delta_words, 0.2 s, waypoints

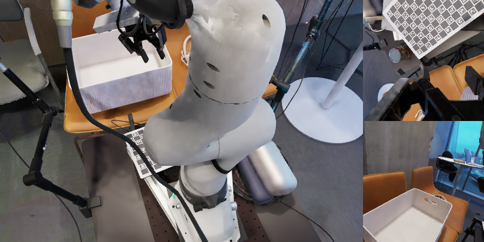R -82 600 657, 36 90 -23, -90 41 18, 53. Camera 940, 0 81 58, 100 0 0

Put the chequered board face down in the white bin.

R down 31 near 3 cw 6 tipright 7 close 9
